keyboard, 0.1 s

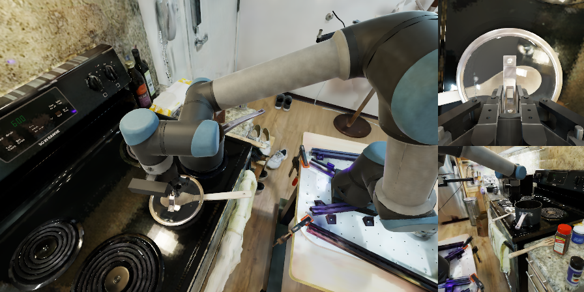R -142 568 298, 7 100 1, -98 6 18, 17. Camera 845, 0 76 65, 100 0 0

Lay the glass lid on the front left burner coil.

> a4 r13 s7 e1 x17
